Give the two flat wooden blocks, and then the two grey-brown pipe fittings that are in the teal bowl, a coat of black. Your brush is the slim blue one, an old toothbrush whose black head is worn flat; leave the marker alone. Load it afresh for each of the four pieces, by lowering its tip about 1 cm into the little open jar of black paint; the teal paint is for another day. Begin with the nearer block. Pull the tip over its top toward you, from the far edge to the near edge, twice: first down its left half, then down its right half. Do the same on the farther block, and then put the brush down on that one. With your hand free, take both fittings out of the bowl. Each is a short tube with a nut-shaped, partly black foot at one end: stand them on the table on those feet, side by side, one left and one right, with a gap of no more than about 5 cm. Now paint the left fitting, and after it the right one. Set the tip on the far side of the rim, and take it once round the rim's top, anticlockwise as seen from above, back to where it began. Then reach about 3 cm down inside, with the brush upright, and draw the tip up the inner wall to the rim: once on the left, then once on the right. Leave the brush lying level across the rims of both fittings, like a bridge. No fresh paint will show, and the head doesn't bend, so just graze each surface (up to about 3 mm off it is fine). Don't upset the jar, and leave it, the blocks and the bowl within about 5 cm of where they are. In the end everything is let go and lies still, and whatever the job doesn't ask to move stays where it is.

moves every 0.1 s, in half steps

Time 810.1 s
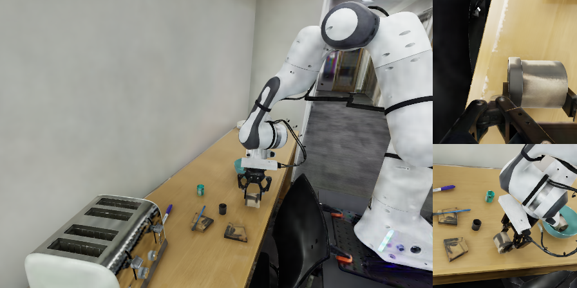C521 R538638450496597475401500516059e586478419

R476532519
R481530517
R483528517
R493518510
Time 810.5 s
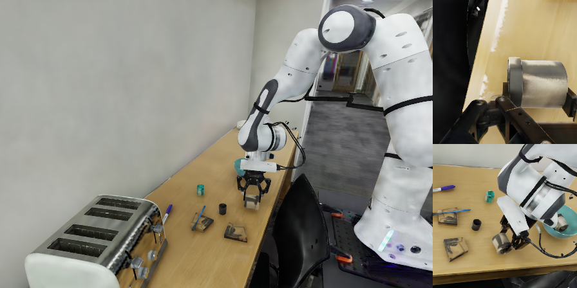C521 R538640449496597475401500517059e585480420

R499508504
R497504506
R497504506
R495502509
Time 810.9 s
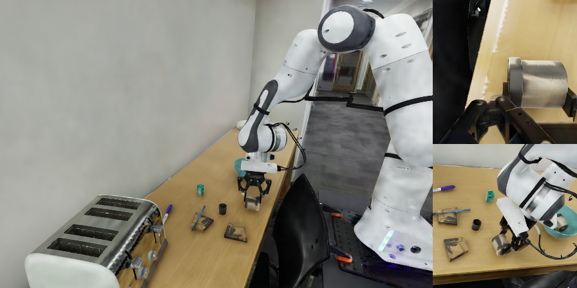C521 R538641449496597474401501517059e584480420

R493502510
R493502510
R493502510
R493502510
R495502509
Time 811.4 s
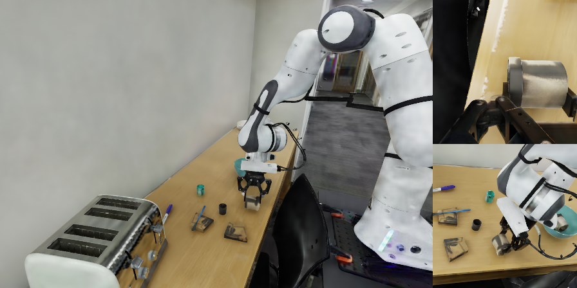C521 R538641449496597475401500517059e584480420

R495502509
R496502507
R497502506
R499504504
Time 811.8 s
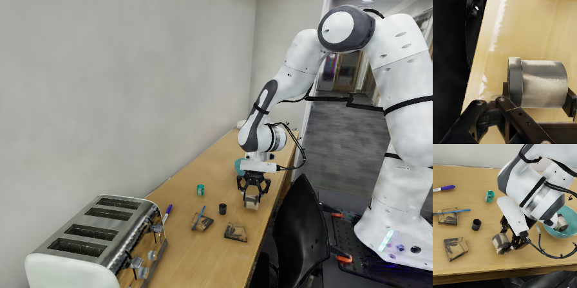C521 R538640450495597475402500517059e584480420

R500504503
R501506501
R501506499
R500504497
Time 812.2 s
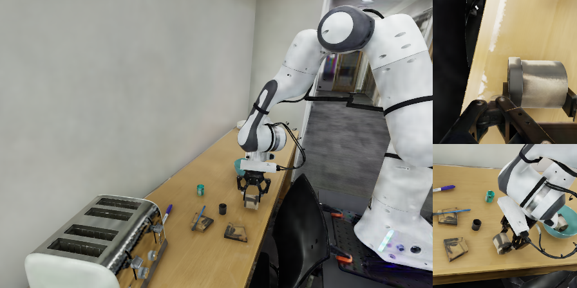C521 R538641450496597475402500518059e584480420

R500504497
hold
hold
hold
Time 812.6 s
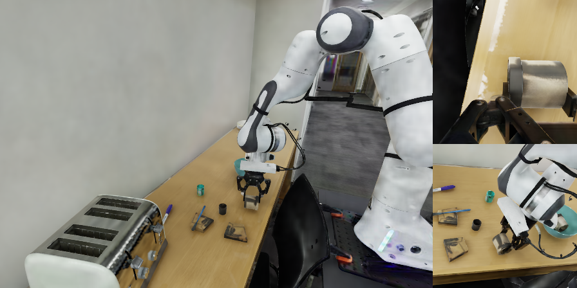C521 R538641450496597475402500518059e584481421

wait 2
R500504497
R500508497
R500508497499500499518
R499508499500500500518
R499506499499500501518
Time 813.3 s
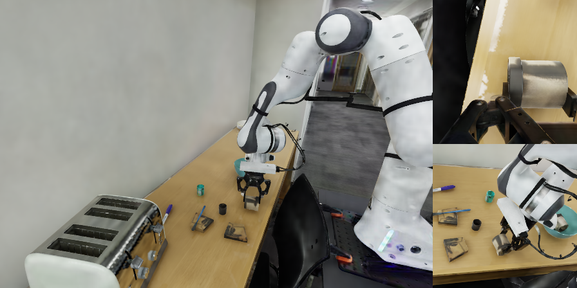C521 R538642450496597475402501518063e584481421

R497504500499500501517
R497502500499500501509
hold
hold
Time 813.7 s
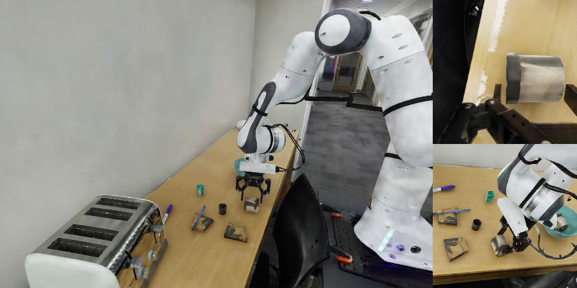C521 R538642450496597475402501519076e583481421

hold
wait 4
R500480500
R501460501
R503442511501494501500
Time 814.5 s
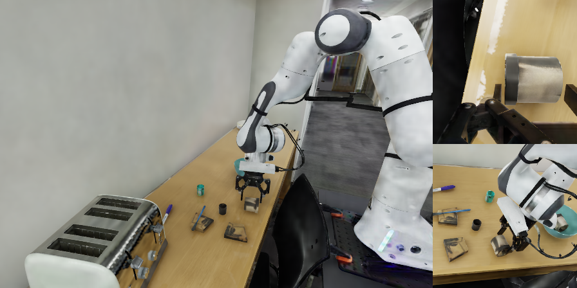C521 R537641450495596474402500518076e584481421

R505426521506490503500
R512430539511476505492
R520440552519464507492
R526456560521456509494
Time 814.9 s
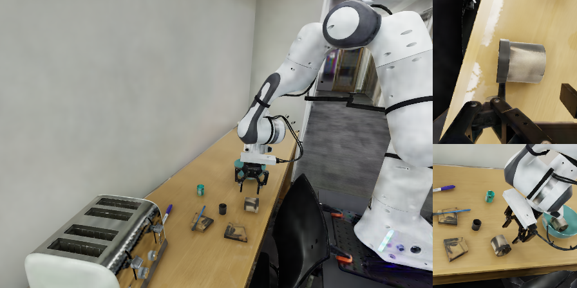C521 R535634456494597478400495508067e588477419

R529468566523452508500
R529476574526450511500
R526480580529450511500
R522480582530450512500
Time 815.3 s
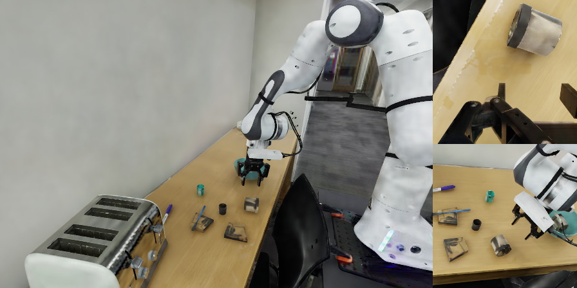C521 R538631467492599486402490484068e591476421

R518480580530450512500
R512478580529448513500
R510478579527448512500
R506478580527448512500
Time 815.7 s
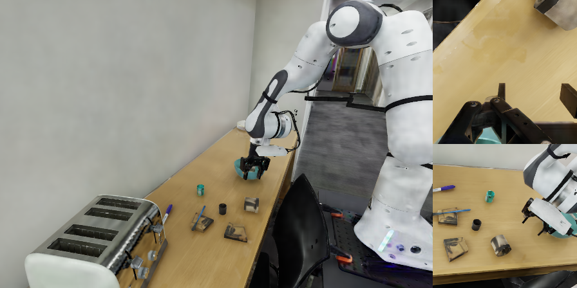C521 R541629478488599494410487459068e594476424

R505478582529450513500
R503480583529450513500
R505484582529448513500
R503486583529448513500
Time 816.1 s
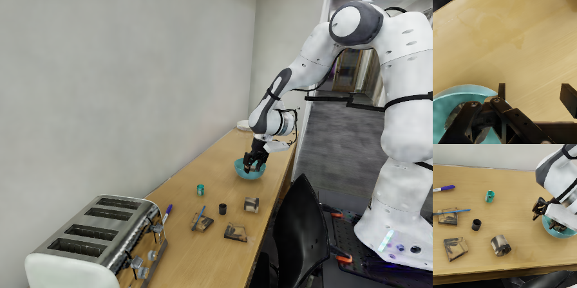C521 R542626490481598502423486438068e599477428

R502490585529448513500
R501492583529450513500
R499492585529450513500
R498492584529450513500
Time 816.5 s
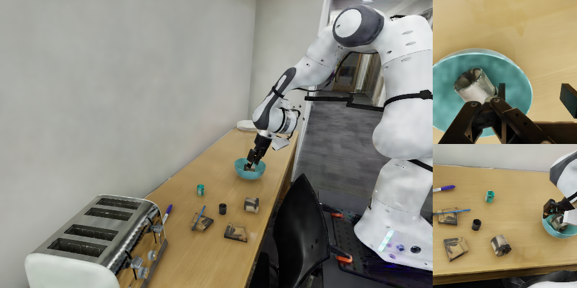C521 R543624501473596507442489420068e606479435

R496492585529450513500
R496492585529450513500
R496492582527452512500
R495496564521464509500
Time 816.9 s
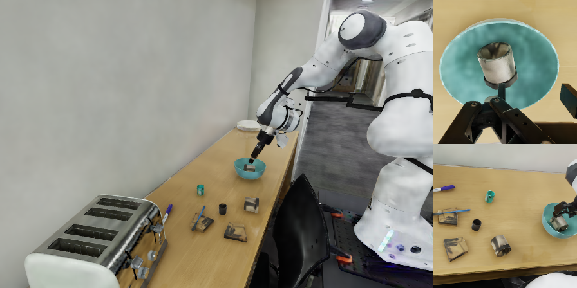C521 R545622512464593509462495408068e615482442

R491500555521466509500
R488504544520468508500
R485504539519468507500
R488504533517476505500
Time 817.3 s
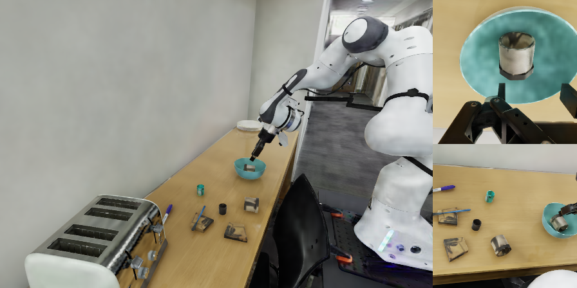C521 R545622519459590510476500403068e621486446

R488510524513484504500
R488516516510490501500
R488520510508492500500
R487522507507494498500
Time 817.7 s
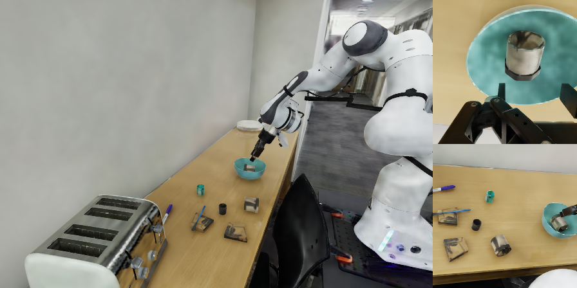C521 R545624521457590510480501402068e623488449

R489522509507496498500
R490520510507496498500
R493514510508498497500
R495510509510498498500
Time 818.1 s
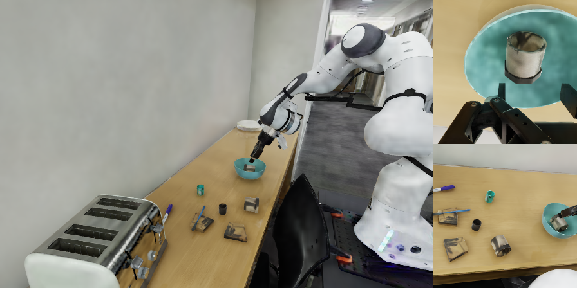C521 R544626521456589509480500402068e623490450

R495506509508498497500
R496504507508496497500
R494504506508496497500
R496504504507498498500
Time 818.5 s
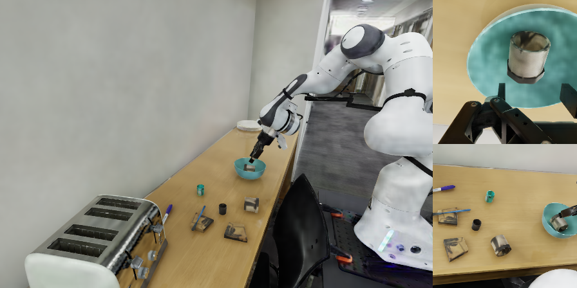C521 R544626522456589511482503402068e623491450

R496504502
R499504499
hold
hold
